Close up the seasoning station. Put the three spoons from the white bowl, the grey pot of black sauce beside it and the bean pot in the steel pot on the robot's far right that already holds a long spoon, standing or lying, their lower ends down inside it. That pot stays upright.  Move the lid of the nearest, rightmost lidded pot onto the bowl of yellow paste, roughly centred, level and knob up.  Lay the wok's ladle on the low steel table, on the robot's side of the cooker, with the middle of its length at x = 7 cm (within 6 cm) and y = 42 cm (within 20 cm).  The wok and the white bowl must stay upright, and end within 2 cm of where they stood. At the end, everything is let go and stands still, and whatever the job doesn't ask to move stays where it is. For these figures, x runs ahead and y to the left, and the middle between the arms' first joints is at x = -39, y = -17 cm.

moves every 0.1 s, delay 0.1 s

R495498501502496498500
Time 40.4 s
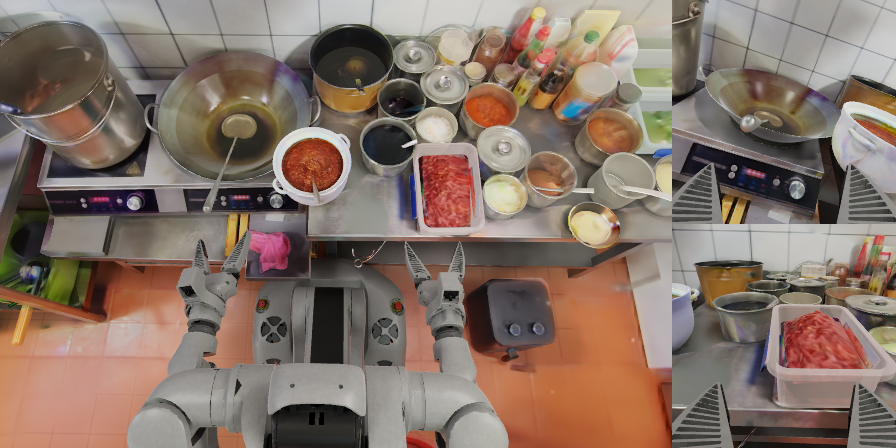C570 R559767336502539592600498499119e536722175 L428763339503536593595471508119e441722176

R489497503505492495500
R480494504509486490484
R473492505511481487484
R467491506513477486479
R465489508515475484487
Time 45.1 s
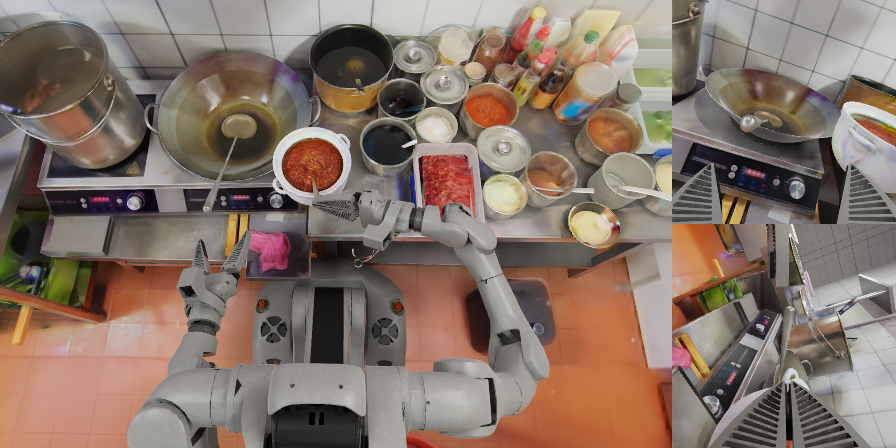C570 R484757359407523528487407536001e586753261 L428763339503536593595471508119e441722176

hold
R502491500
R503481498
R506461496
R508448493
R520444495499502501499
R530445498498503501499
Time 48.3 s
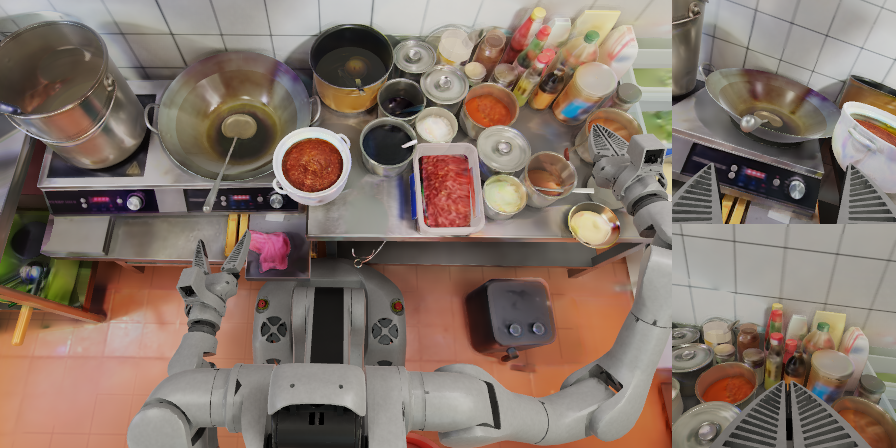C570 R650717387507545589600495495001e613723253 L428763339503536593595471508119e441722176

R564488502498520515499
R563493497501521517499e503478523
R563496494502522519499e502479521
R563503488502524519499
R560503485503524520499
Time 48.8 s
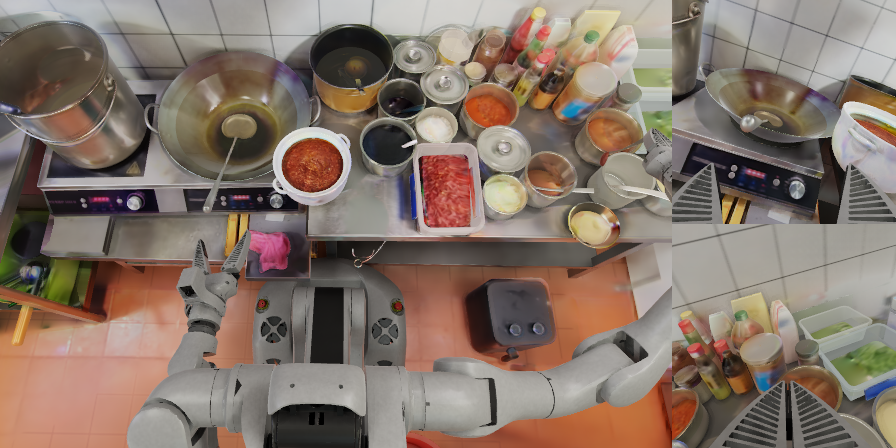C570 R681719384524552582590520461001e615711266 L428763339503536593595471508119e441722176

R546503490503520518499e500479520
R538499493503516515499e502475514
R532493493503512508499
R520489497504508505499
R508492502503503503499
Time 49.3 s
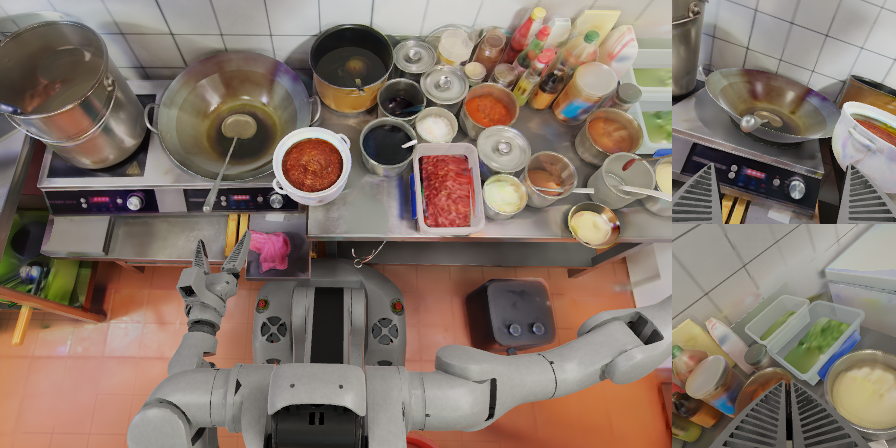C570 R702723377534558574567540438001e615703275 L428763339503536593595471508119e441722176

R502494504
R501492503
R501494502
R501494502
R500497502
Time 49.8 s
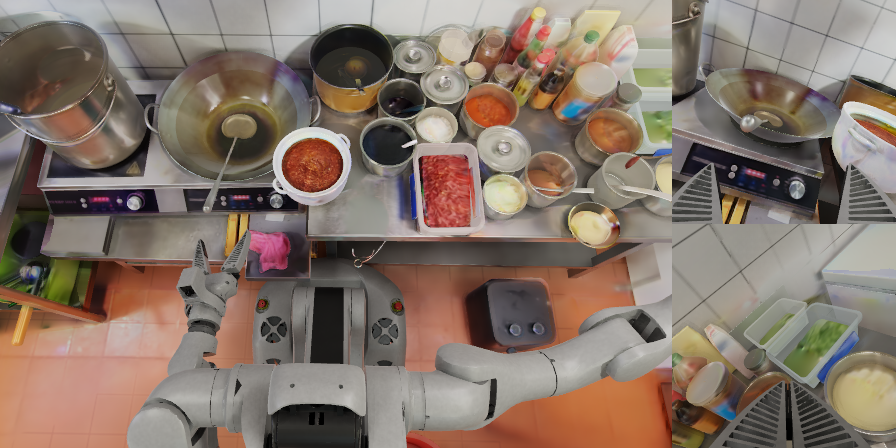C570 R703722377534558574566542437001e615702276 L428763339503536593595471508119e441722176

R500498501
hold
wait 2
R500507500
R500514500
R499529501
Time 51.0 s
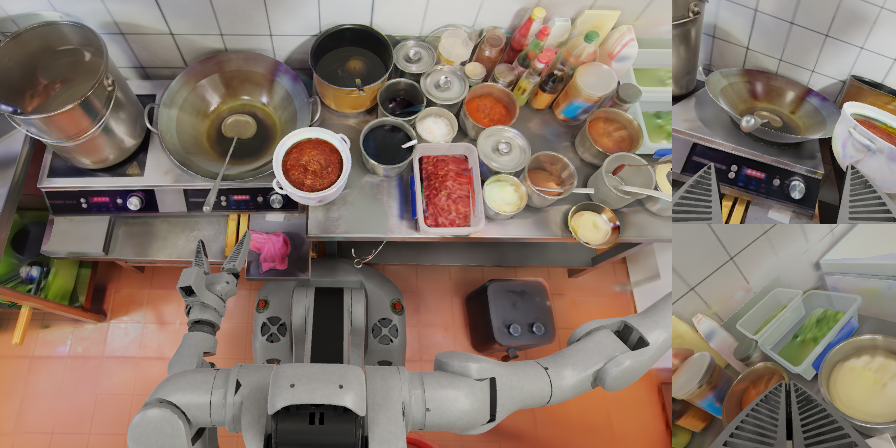C570 R703740378534556575565543438001e614713271 L428763339503536593595471508119e441722176

R498531498
R500522498
R500511499499500499524
R500506499499500499524
R501503499499500500518
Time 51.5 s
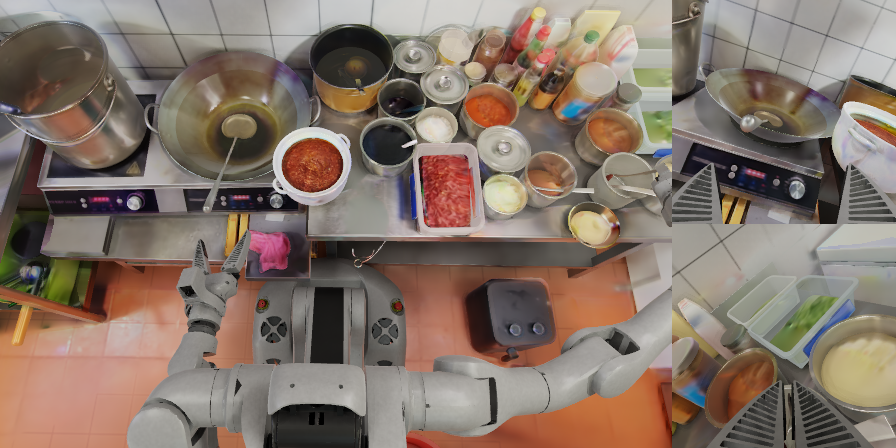C570 R702749378534557575566543438021e613718268 L428763339503536593595471508119e441722176

R502502498
hold
hold
hold
hold
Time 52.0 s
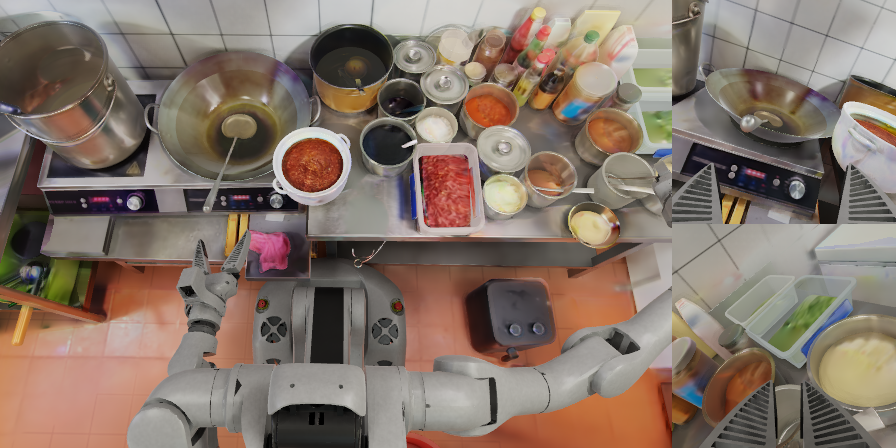C570 R703749378534557575565542437024e613717268 L428763339503536593595471508119e441722176

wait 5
R498492495
R495484490
R487474490499498498500
R479472491497495496500
R470486513494487491500e507485490
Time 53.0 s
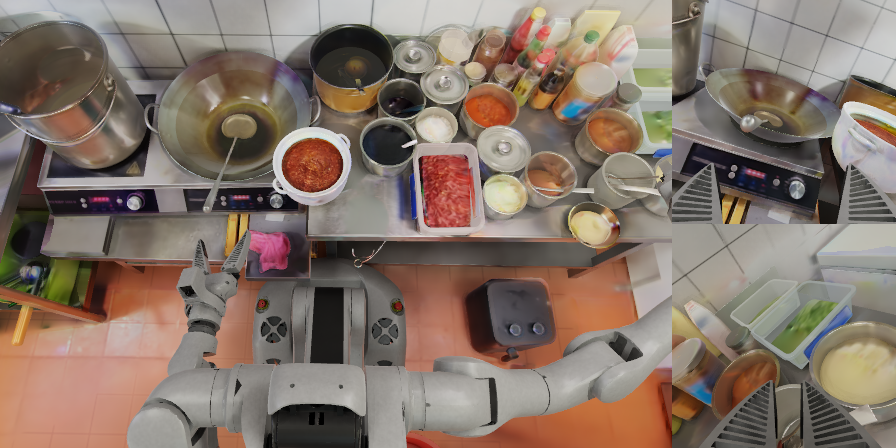C570 R698740374534558574569539439024e614715267 L428763339503536593595471508119e441722176

R465501533490481487500e508476497
R469505535489482485500
R476494532492484485500
R474492527492484487500
R474489521492484487500
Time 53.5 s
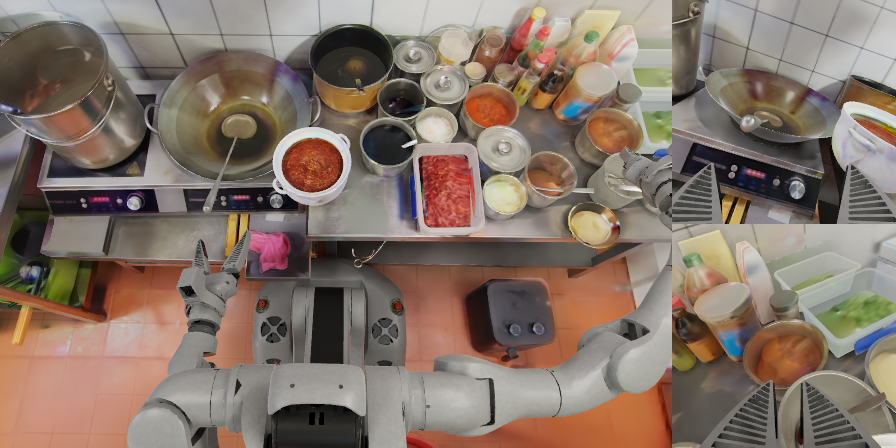C570 R680748389523568569591510460024e616708269 L428763339503536593595471508119e441722176

R481483516493486489500e498488520
R484486511492488491500e496491524
R480489511491487493505
R479488510491486492505
R476486509489485491506
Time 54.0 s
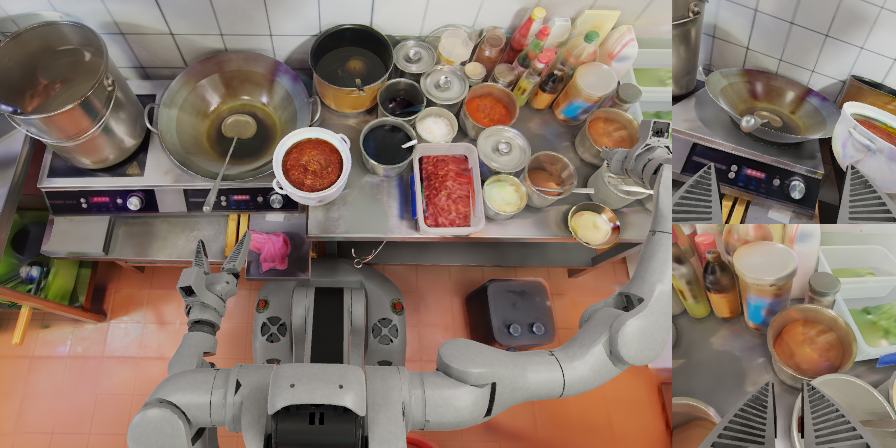C570 R673749391520577560598489481026e615702277 L428763339503536593595471508119e441722176

R473491506486483489500
R468489506485481488506
R468490504484479487505
R468491502483478487506
R469491504483478486500
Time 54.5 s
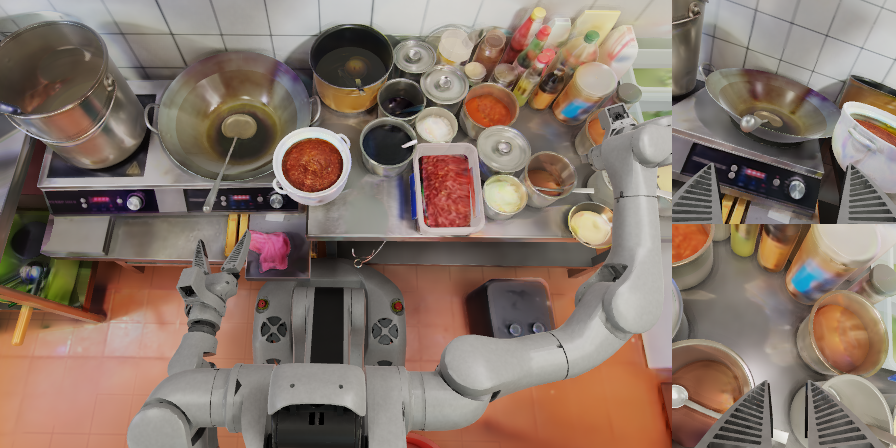C570 R660752388523590536591467524034e613696286 L428763339503536593595471508119e441722176

R470493503483477488505
R471496503483476489500
R476497501486475493500
R476488504490473498500
R480489502490472500500
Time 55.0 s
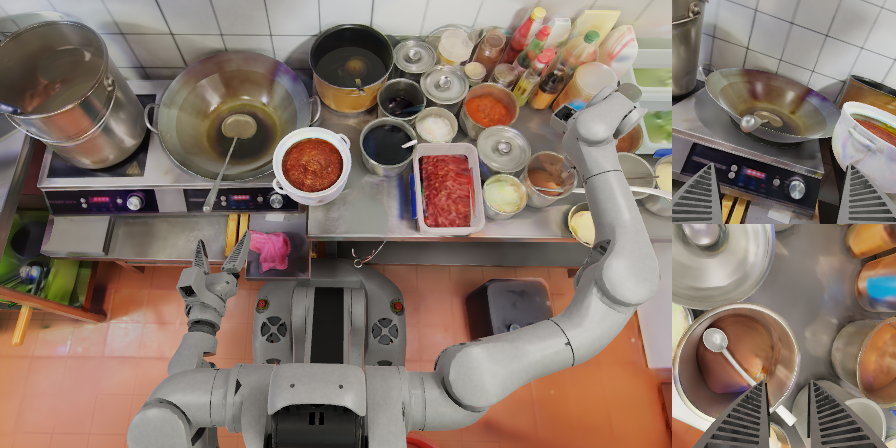C570 R648756384527595517567469568038e611687290 L428763339503536593595471508119e441722176

R481490501489471500500
R482489502488470499500
R482490503488469499500
R484490503490472499500
R486493502491476499500
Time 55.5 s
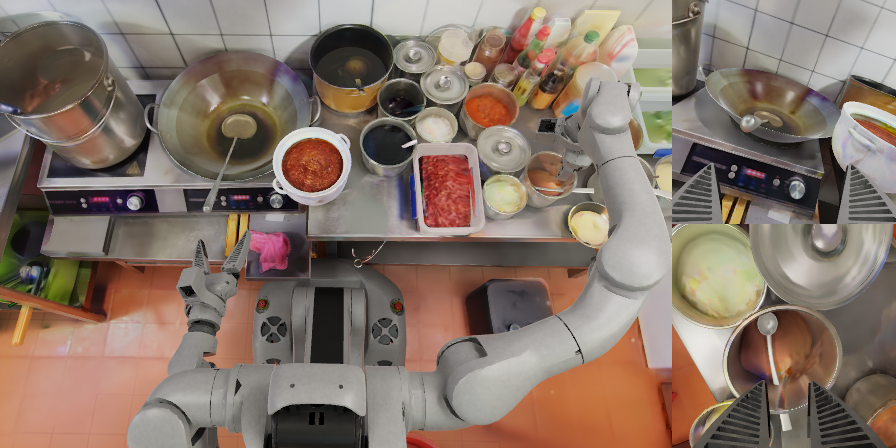C570 R641756380523597506525489596038e610675291 L428763339503536593595471508119e441722176

R488496501493483500500
R490497502495488500500
R493498502498494500500
R495499502
R495500502
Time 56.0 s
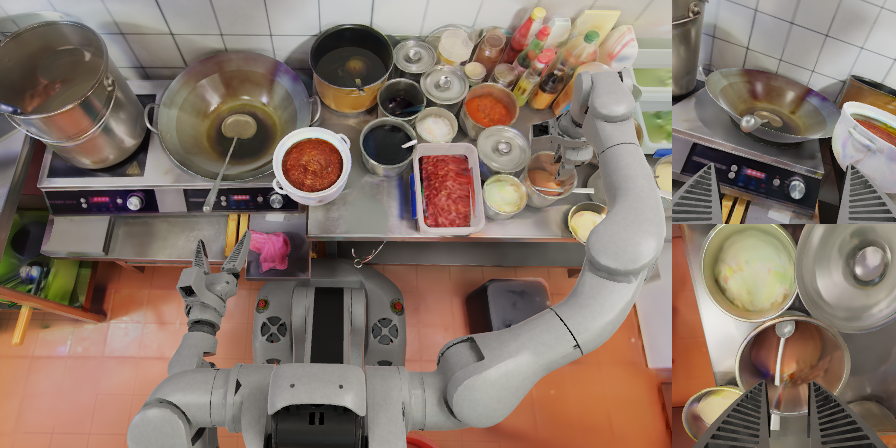C570 R639755380523597502508496600038e608671294 L428763339503536593595471508119e441722176

R496501502
R496501502
R496501501
R497501501
R498501501
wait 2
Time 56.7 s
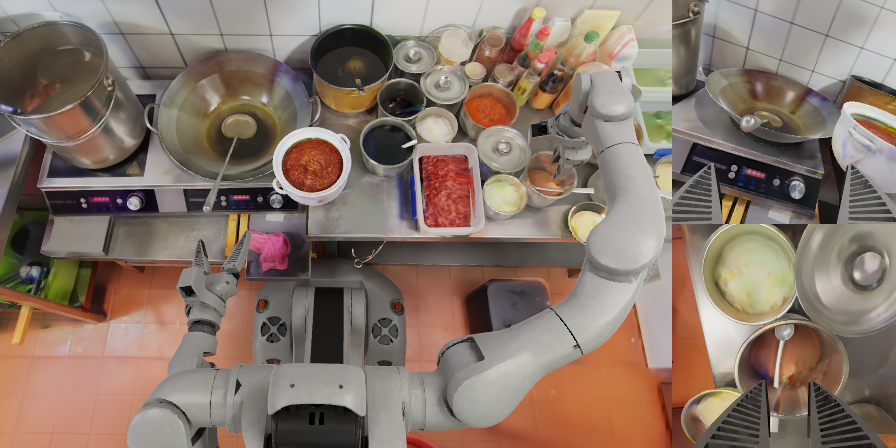C570 R638756380522597502508496600038e608672294 L428763339503536593595471508119e441722176

hold
R501509500500502500500
R503517500500505500500
R506527500500508500500
R507532501500509501500
R507534500499505500500e494508509
R507532499e496505507
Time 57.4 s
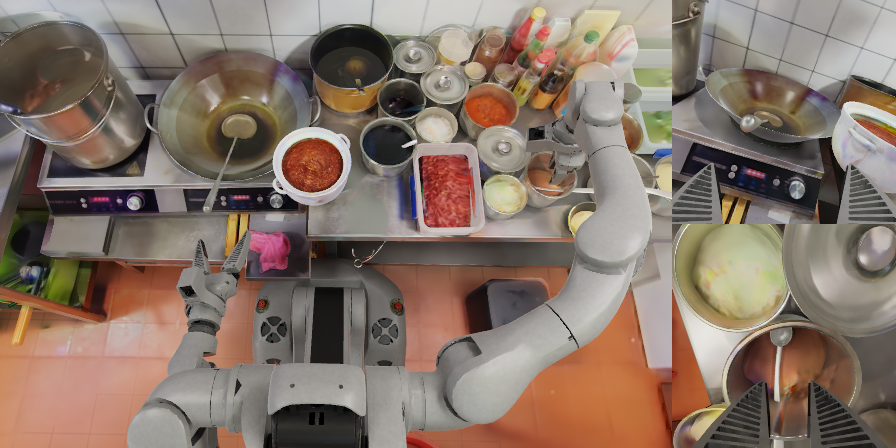C570 R640769380521598500518496598038e607676297 L428763339503536593595471508119e441722176

R507527501
R507528499
R506525497
R503520499
R500510501500500501462
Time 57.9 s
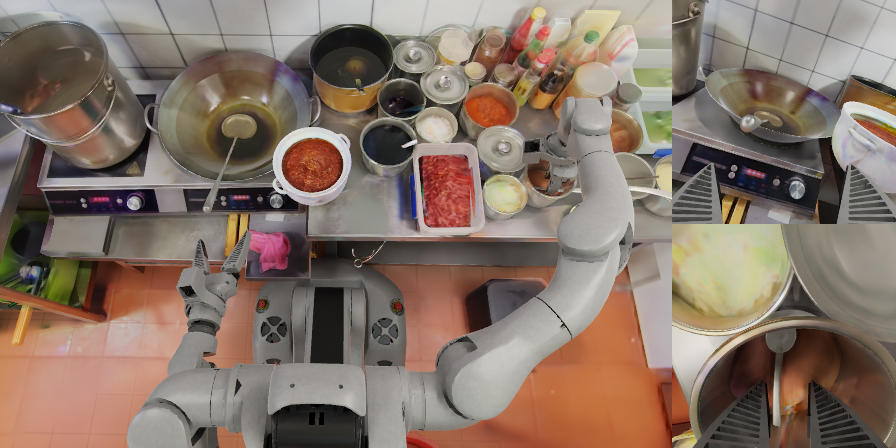C570 R644781380522597499518496598038e605680299 L428763339503536593595471508119e441722176

R499504500500500501462
R499500501500500500481
R499500501500500500494
R499500501500500500494
R499500500500500500494
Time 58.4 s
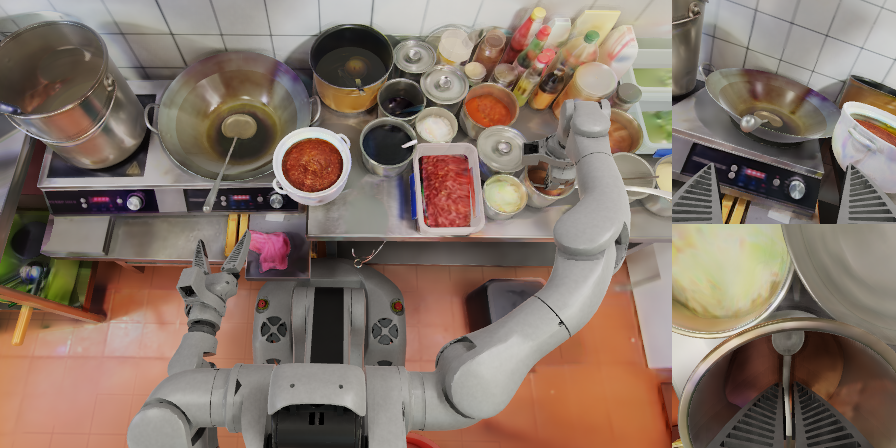C570 R644782380522598499518497598007e605681299 L428763339503536593595471508119e441722176

hold
hold
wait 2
R501489500
R501479500
R502463501
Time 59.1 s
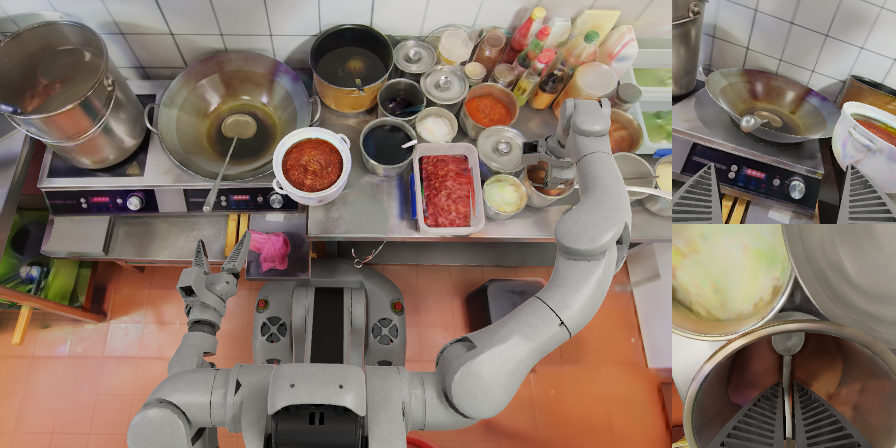C570 R643780380521598499518497598007e605680299 L428763339503536593595471508119e441722176

R503452500
R506446501
R507445501
R517457505504490495494
R524470510507480491494e514472472
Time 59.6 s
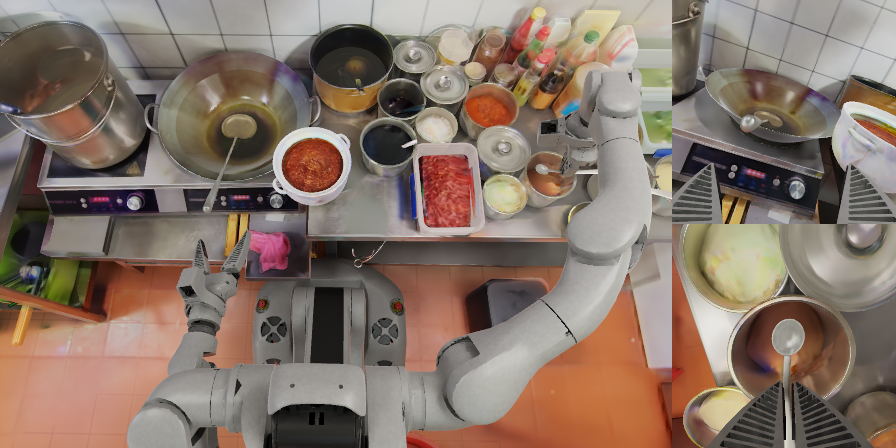C570 R646755381525597502513495599007e607671295 L428763339503536593595471508119e441722176

R531483509508474489494e519479463
R533482514509470488494
R532489511509470489494
R531492509509470489494
R533494508509470489494e516524463
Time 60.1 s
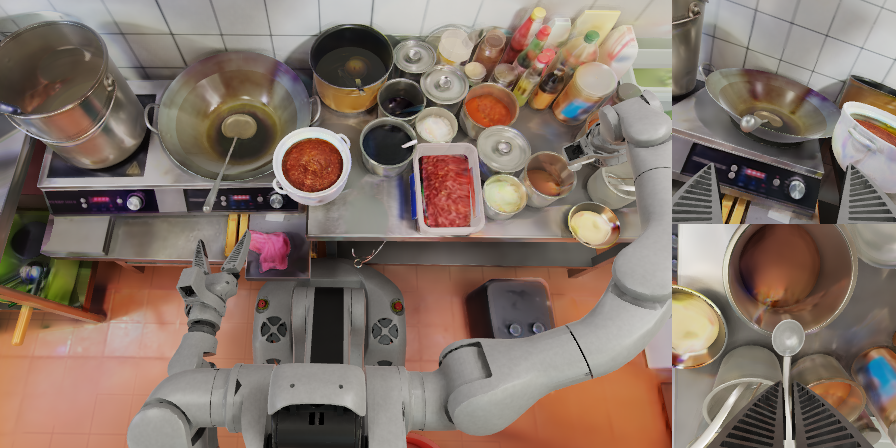C570 R665749386538587531460485591007e614668279 L428763339503536593595471508119e441722176

R536495507509471489494e512531469
R537503502508473491494
R537505499507474491494
R532505497505479492494
R526504497504484494494
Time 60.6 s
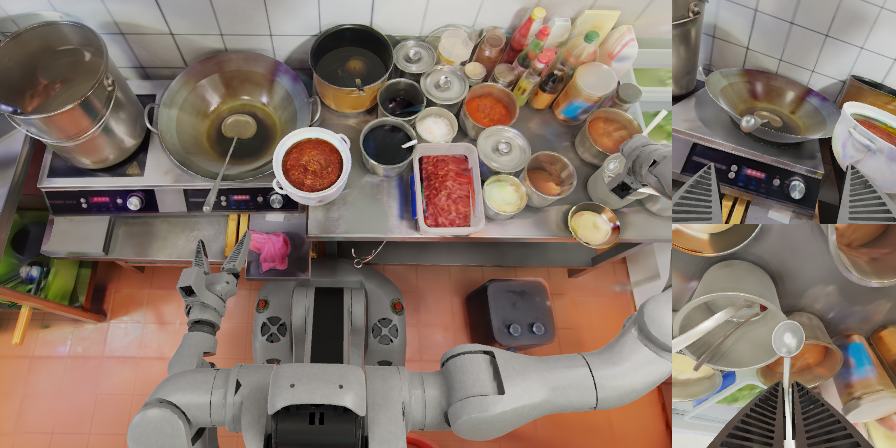C570 R683748389532573560420486559007e619677267 L428763339503536593595471508119e441722176

R519503497502489496494e500513500
R516504496501493497494e500513501
R507514491
R504510493
R501502498
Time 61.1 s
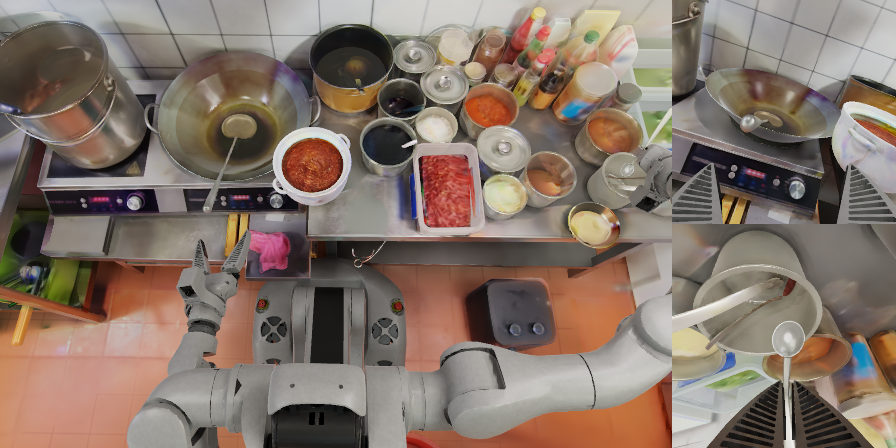C570 R689749388527570566413488548007e619680266 L428763339503536593595471508119e441722176

R501502499
hold
hold
hold
hold
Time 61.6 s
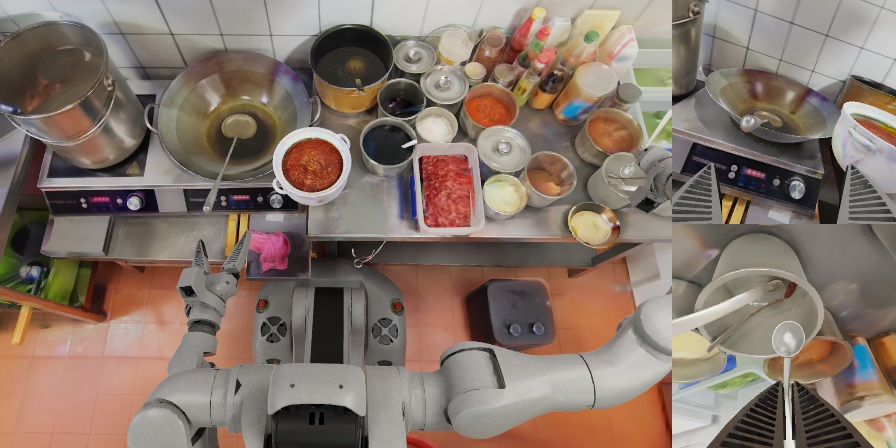C570 R689749387527570566413489548007e619681266 L428763339503536593595471508119e441722176

R501509499
R501519498
R500532497
R500541497500501500494
R499544497
R500544497
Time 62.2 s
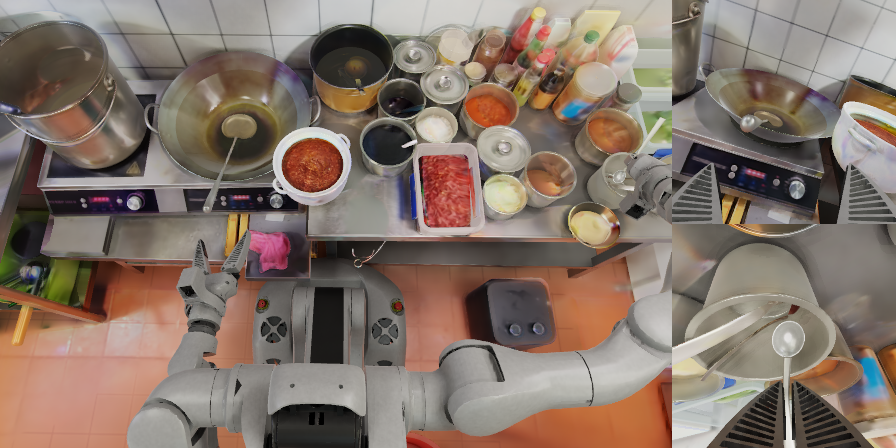C570 R690763388528569566413489549007e619685266 L428763339503536593595471508119e441722176

R499534497
R500525497
R499512499499500500515
R500504500499500500515
R500500500500500500513
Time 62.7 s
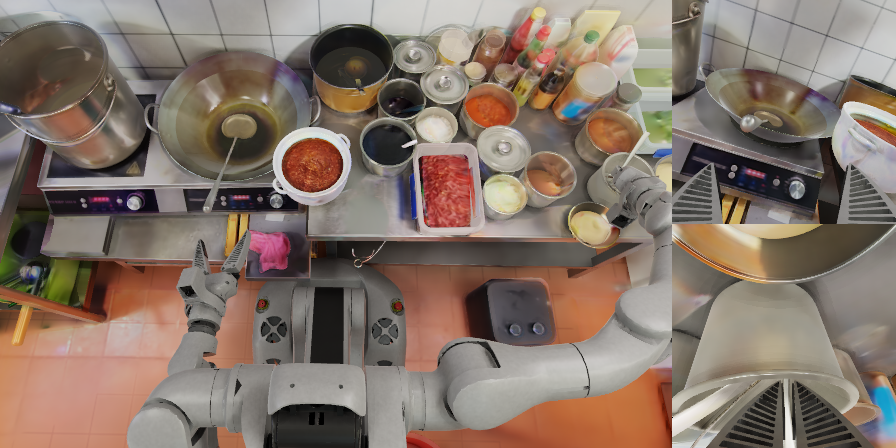C570 R690772387529570566413490549013e619687267 L428763339503536593595471508119e441722176

hold
hold
hold
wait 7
R500492500
R499484499
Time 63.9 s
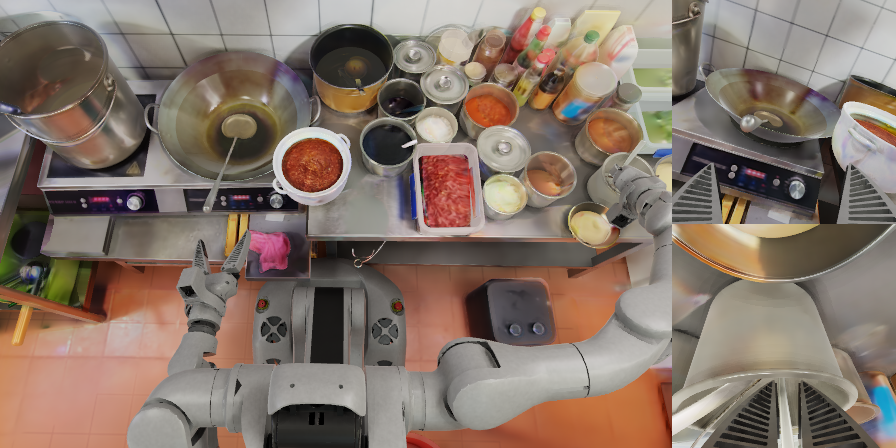C570 R690772387529570566413490549020e619687266 L428763339503536593595471508119e441722176

R497470498
R496459498
R481456506500500502500
R466459512499500502500
R449471520497499502500
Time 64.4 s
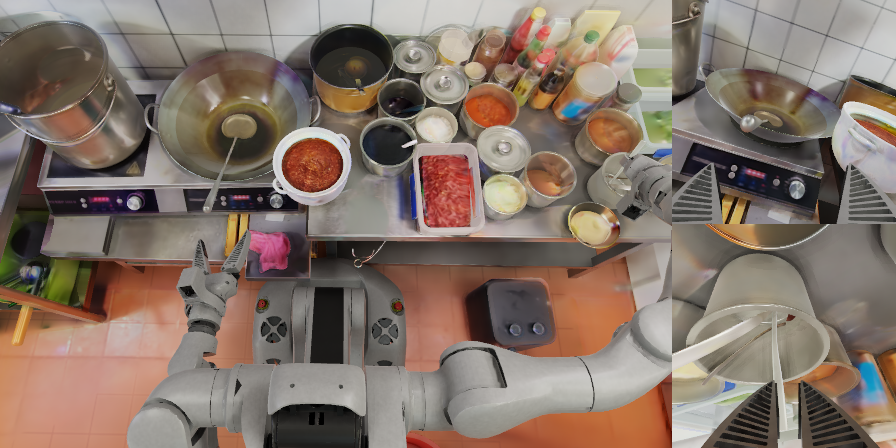C570 R684755387529571564413491549020e619683265 L428763339503536593595471508119e441722176

R439480525496499503500
R434486525495498502500
R434493521494498502500
R432496517495500503500
R432497515497503502500
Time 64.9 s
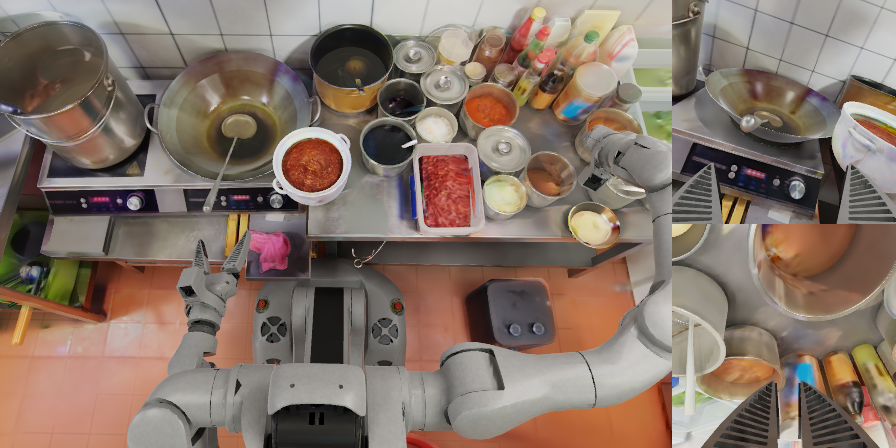C570 R657749398526577559414491550020e618676269 L428763339503536593595471508119e441722176

R431499512499506503500
R430501510500508504500
R431503508501509504500
R431505506501509503500
R430506504500509503500
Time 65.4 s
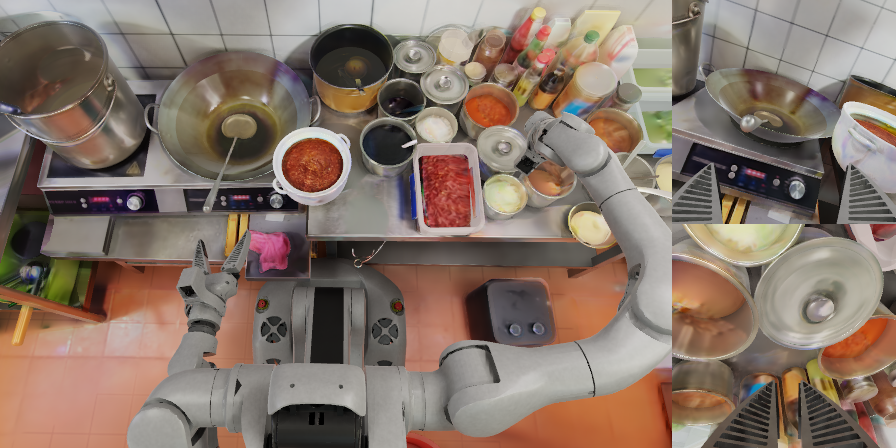C570 R620748404530579554424486563020e615671278 L428763339503536593595471508119e441722176

R429507504500509504500
R430509504500509504500e481494538
R430510503500509503500e476495542
R430514500499509503500
R429512501499508503500
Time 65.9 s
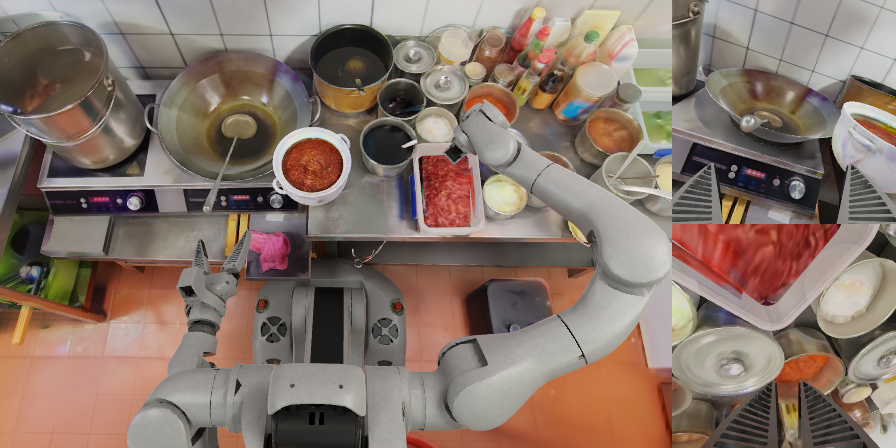C570 R587750407534580550437480575020e605667295 L428763339503536593595471508119e441722176

R429511501500508503500
R429513500500509503500
R430517496498513506500e443500543
R431521492495517509500e439504538
R439518493495517510500
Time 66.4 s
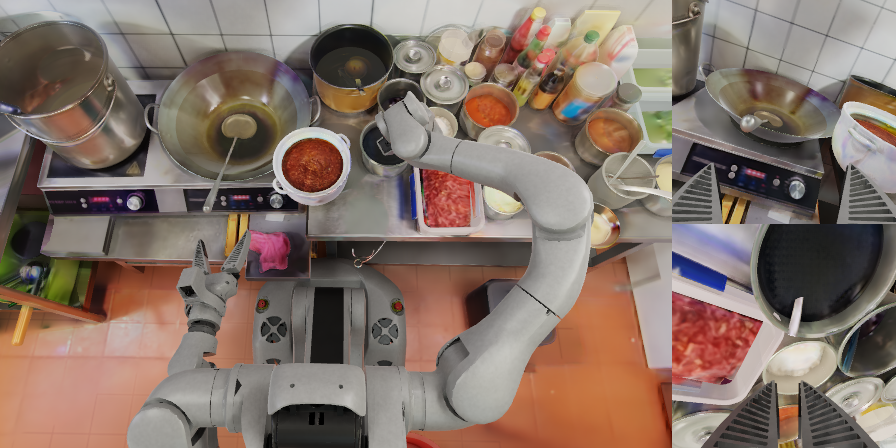C570 R554755407536584540458476588020e584667315 L428763339503536593595471508119e441722176

R449522489495516510500
R465520489496512508500
R474515491496508506500e474500508
R485509494497504503500e484495503
R493498502
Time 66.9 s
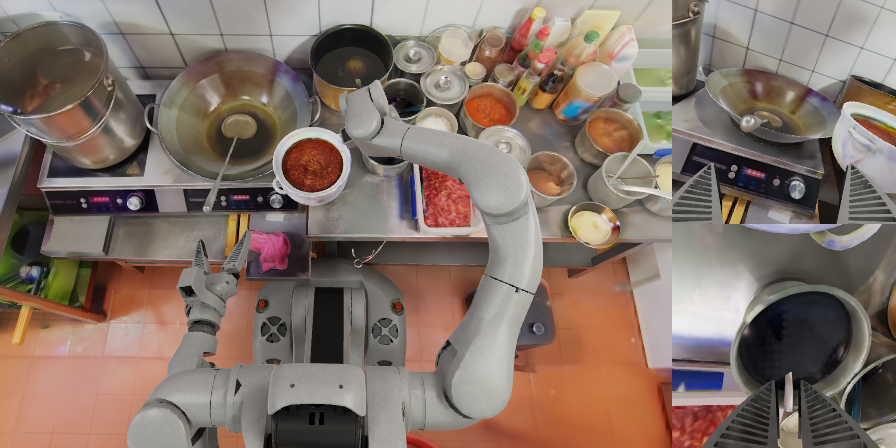C570 R538762404533590528479478595020e569670323 L428763339503536593595471508119e441722176

R497499501
R498500500
R498500500
R498500500
R498500500
R498500500
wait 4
R500508501
R502515503
R505526505
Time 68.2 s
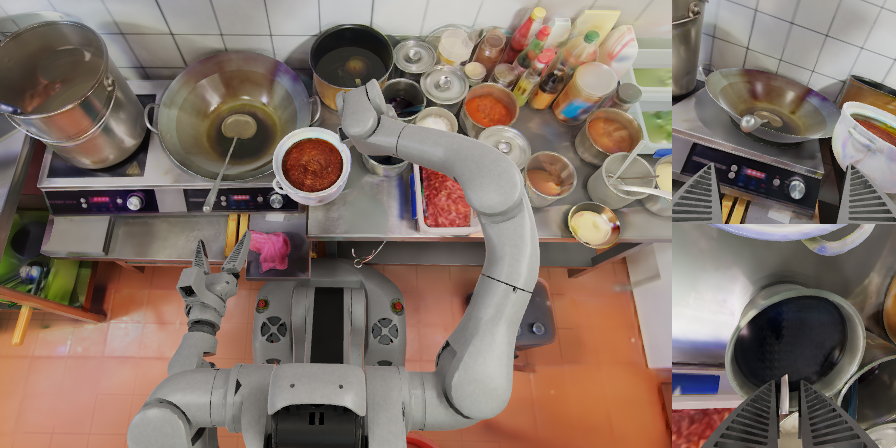C570 R538763405532590529479478595020e567671324 L428763339503536593595471508119e441722176

R508532506e498511502
R510533507e498510502
R509528506
R508523504
R508520502
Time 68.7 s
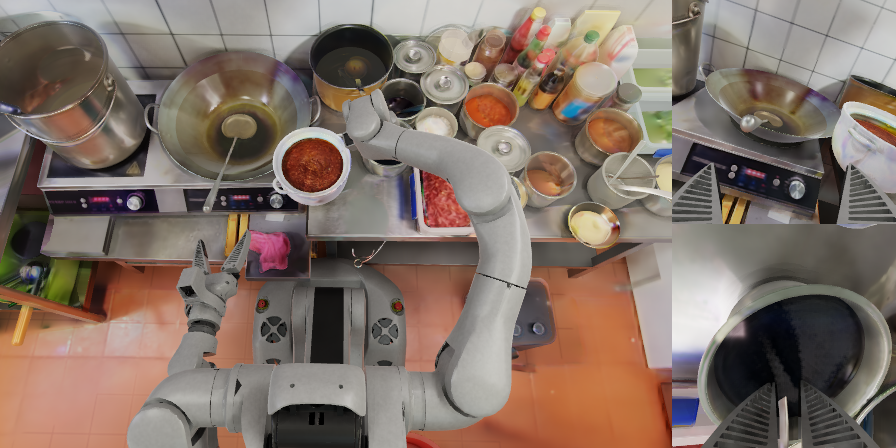C570 R541776409532590529479477595020e566676324 L428763339503536593595471508119e441722176

R505512501500500500480
R504506500500500500480
R504503499500500499493
R503503499500501499493
R503503499500501499493
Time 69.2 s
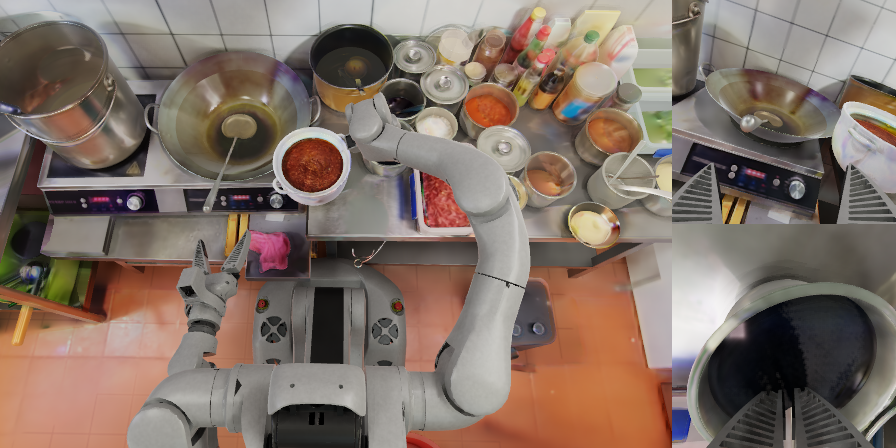C570 R542778409531590529479477595007e566678325 L428763339503536593595471508119e441722176

R504502499
R503502499
R503502498
R503502498
R503502499
R503502499
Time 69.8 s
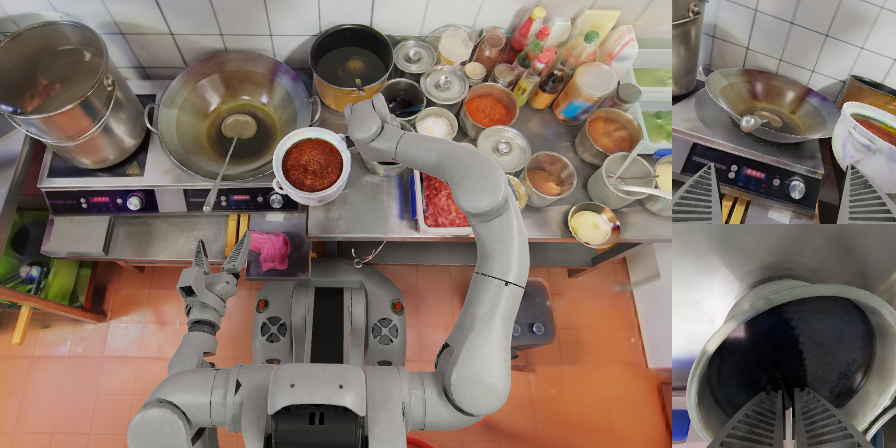C570 R542778409532590529479477595007e567677324 L428763339503536593595471508119e441722176

R503502499
R502502498
R502502498
R502502499
R502502499
R502502498
R502502498
R502502498
R504492499
R507482499
R511461502
R513445503
R520436504
R526435504
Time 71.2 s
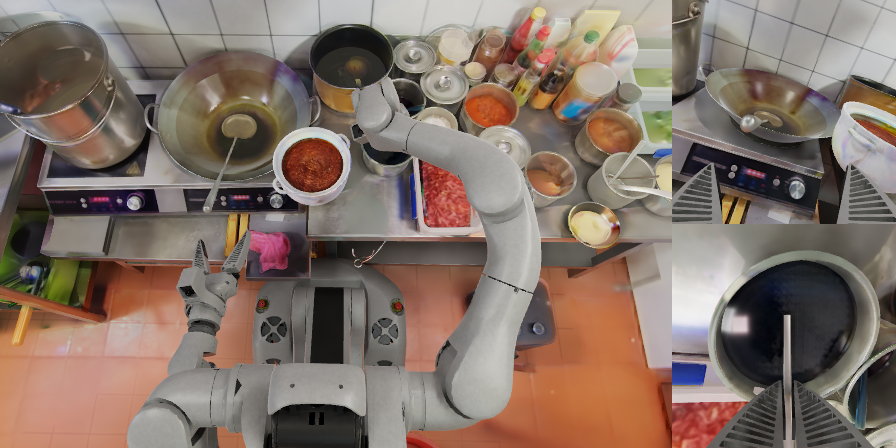C570 R547764408533590527479478595007e571669322 L428763339503536593595471508119e441722176

R543449504501497498493e524460480
R557464504501495495493e529466476
R560474502501494495493
R562481503501494496493
R565486501500495496493
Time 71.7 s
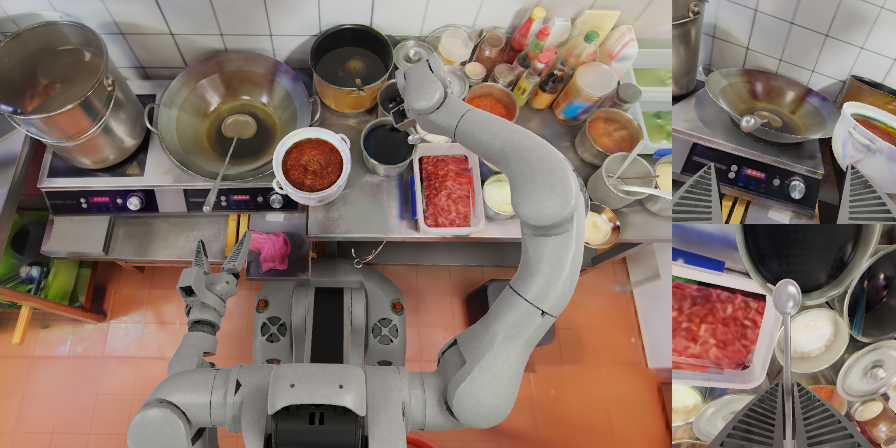C570 R576746408537588529471481594007e585655311 L428763339503536593595471508119e441722176

R565487500501495495493
R564488500501495495493e525491475
R564488500500495496493e523492476
R563484501501495495493
R564486499501495495493
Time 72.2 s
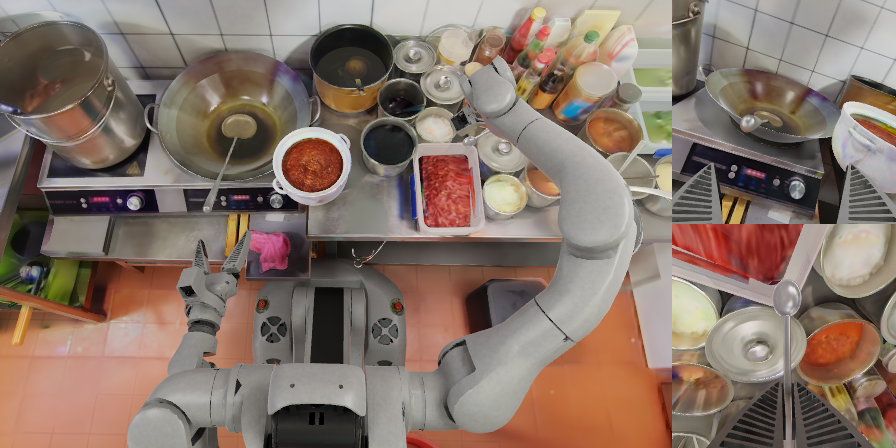C570 R610742406544584532461486591007e598653299 L428763339503536593595471508119e441722176

R564489496501495496493
R565489494501495496493
R564490491500494494493
R563491490500493493493e523518474
R563492487500492493493e524524472
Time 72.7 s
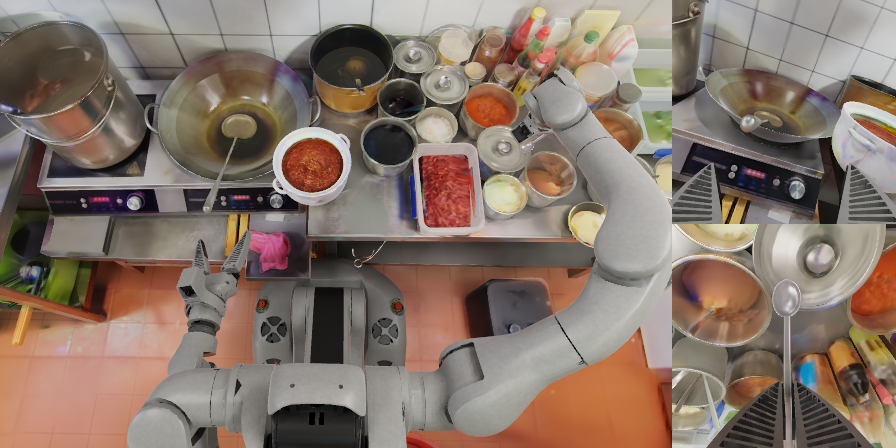C570 R643738401550579536450492586007e608656287 L428763339503536593595471508119e441722176

R563497482500493494493
R563497481500493494493
R562494483500493493493e515526475
R562493482500493493493e513530478
R561502478500494495493
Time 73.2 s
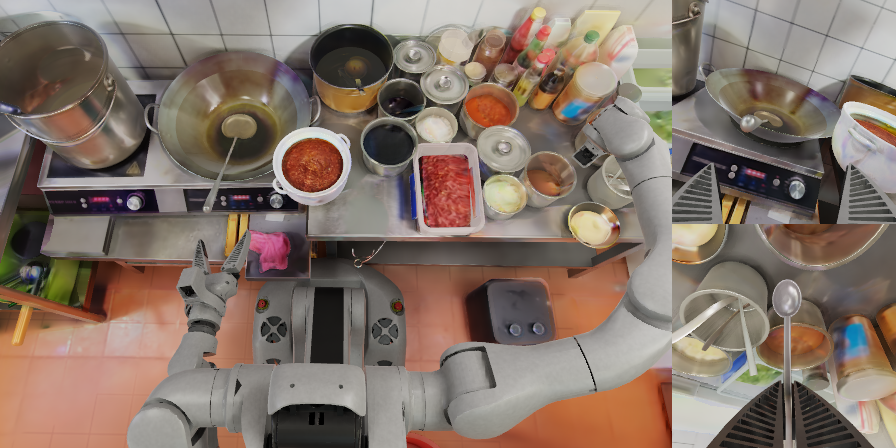C570 R672736393555572542439501579007e615665275 L428763339503536593595471508119e441722176

R552500482500495495493
R546497485500496495493
R532496490500496497493e502514495
R522497492500498498493e502514497
R510505494
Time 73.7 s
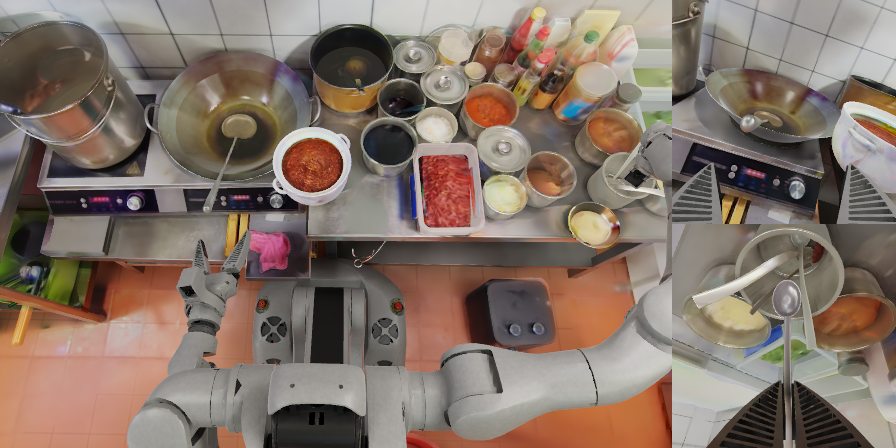C570 R696735385558567546433507574007e618673269 L428763339503536593595471508119e441722176

R502504498
R499499501
R499498501
R499498502
R499497502
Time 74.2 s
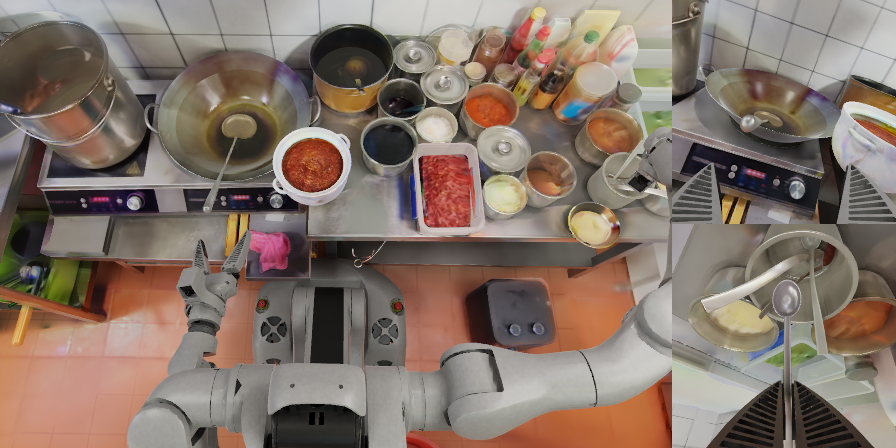C570 R697736384558568546433507574007e618674269 L428763339503536593595471508119e441722176

R499498502
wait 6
R501510500
R501520500
R502532500
R501541500
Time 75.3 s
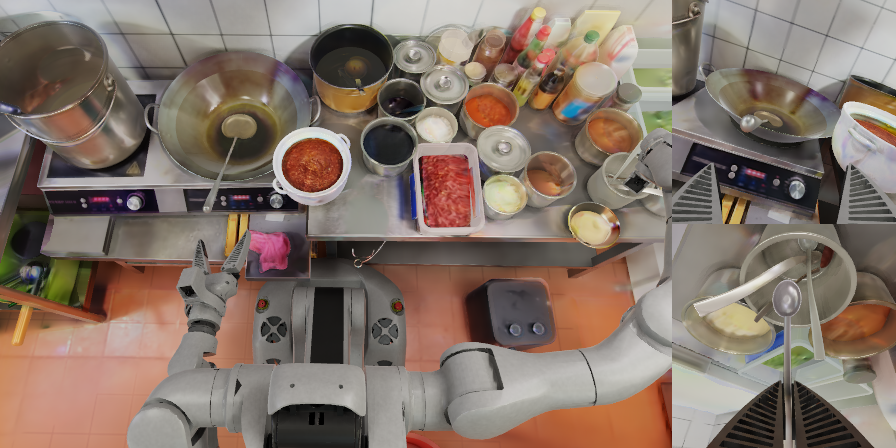C570 R697742385557567547433507574007e618676269 L428763339503536593595471508119e441722176

R501545498
R501546496e501518498
R501538496e500515498
R501530495
R501515498500500500518
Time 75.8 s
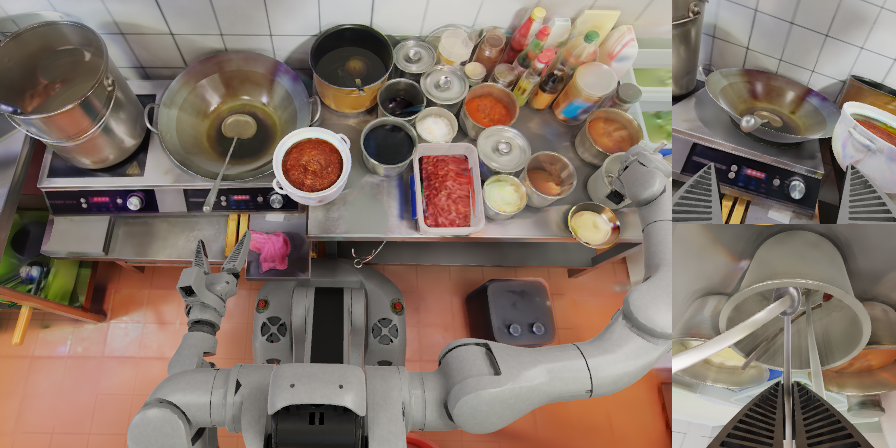C570 R697758385558567546433507574007e618682270 L428763339503536593595471508119e441722176

R500505500501500500518
R500501500501500500516
hold
hold
hold
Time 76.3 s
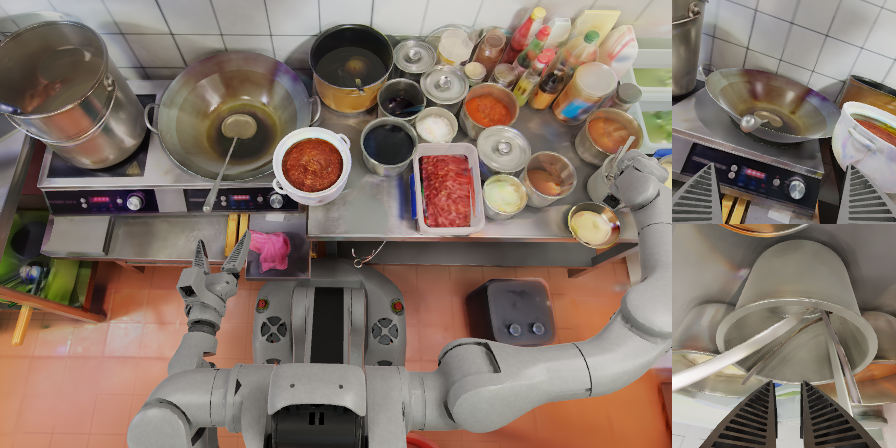C570 R697761385557567546432507573023e618683269 L428763339503536593595471508119e441722176

hold
hold
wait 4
R498493498
R496487496
R490476494
